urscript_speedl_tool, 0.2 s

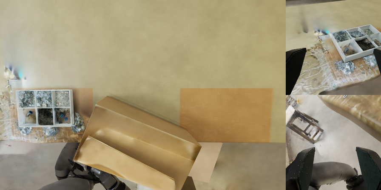R -349 939 -382, -87 42 24, 45 50 74, 49. L -660 723 -362, 35 28 90, 93 -2 -36, 82. Camera 950, -4 99 -11, 100 4 0

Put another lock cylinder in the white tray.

speedl(in_tool([0.056, 0.121, -0.227, -0.59, 0.24, -0.20]), a=5) # right
rq_move(98) # right
speedl(in_tool([0.000, 0.000, 0.000, 0.00, 0.00, 0.00]), a=5) # left
rq_move(0) # left
